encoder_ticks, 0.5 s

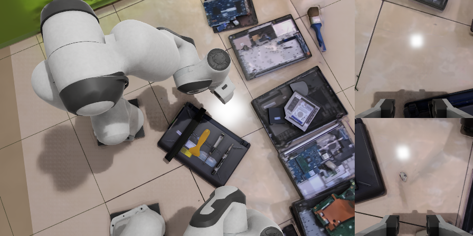R joints -29 -12 32 -162 14 151 11, 362 -228 169, -1 1 -100, 42 -91 -1, 29. L joints 3 -7 4 -164 2 158 20, 359 271 150, 2 1 -100, 50 -87 0, 40. Camera 178 21 1123, 3 15 -99, 98 -22 0
1719,1911,2416,200,2208,3770,2168,29,2079,1969,2095,183,2073,3845,2275,40

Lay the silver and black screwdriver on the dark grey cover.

1719,1911,2416,200,2208,3770,2168,29,2101,1938,2129,203,2082,3783,2368,42
